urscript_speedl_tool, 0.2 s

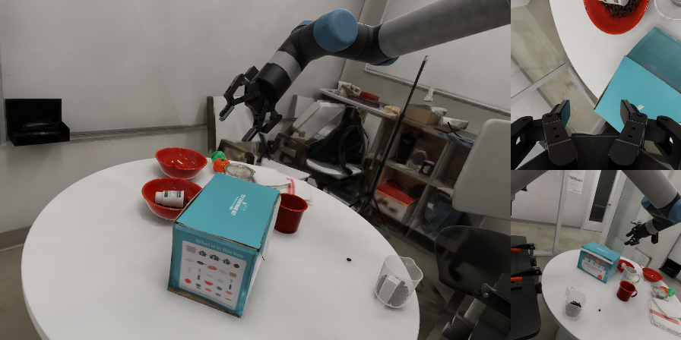R 7 224 718, -45 72 -53, 82 57 8, 60. Camera 506, 9 40 91, 98 -22 0

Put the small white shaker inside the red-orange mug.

speedl(in_tool([0.109, 0.051, 0.107, -0.37, 0.13, -0.96]), a=5)
rq_move(76)
